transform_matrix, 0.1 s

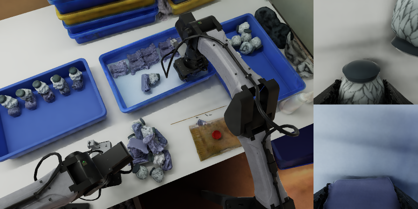R 473 -124 25, 2 0 -100, 47 -89 0, 59. L 112 154 24, 0 1 -100, 18 -98 -1, 43. Camera 103 2 702, 35 -1 -94, -2 -100 0
right matrix: 0.885 0.465 0.017 0.473 0.465 -0.885 0.005 -0.124 0.018 0.004 -1.000 0.025; gripper: 0.059
left matrix: 0.984 0.178 -0.004 0.112 0.178 -0.984 0.006 0.154 -0.003 -0.007 -1.000 0.024; gripper: 0.043

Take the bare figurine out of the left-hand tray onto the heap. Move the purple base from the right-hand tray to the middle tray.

right matrix: 0.881 0.473 0.016 0.476 0.473 -0.881 0.004 -0.122 0.016 0.004 -1.000 0.019; gripper: 0.088
left matrix: 0.982 0.187 -0.001 0.112 0.187 -0.982 0.006 0.155 0.000 -0.006 -1.000 0.018; gripper: 0.059
